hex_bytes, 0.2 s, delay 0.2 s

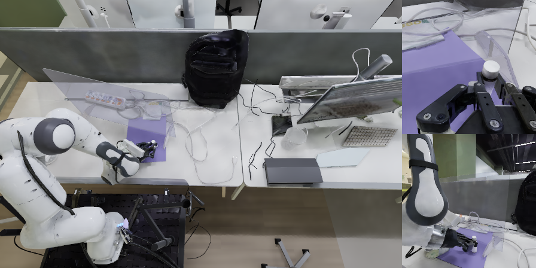R -297 1055 456, 48 44 76, 84 0 -54, 23. Camera 1106, -1 90 44, 100 1 0

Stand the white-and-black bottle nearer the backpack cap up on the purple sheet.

86E7F98407FE7F47F5F29
